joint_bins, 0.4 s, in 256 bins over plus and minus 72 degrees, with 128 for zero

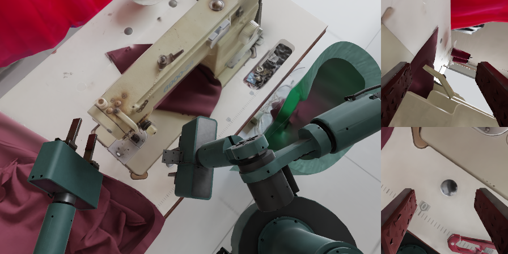R joints 155 -119 13 41 42 -68 -144, 499 83 55, 36 25 -90, 58 -82 0, 46. L joints -118 -93 107 -75 -51 45 -57, 679 167 124, 61 -72 -34, 41 -8 91, 50. Camera 412 127 687, 18 -20 -96, -75 -66 0

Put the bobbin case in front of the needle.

127 130 134 139 122 119 130 178 128 128 128 128 128 128 128 149
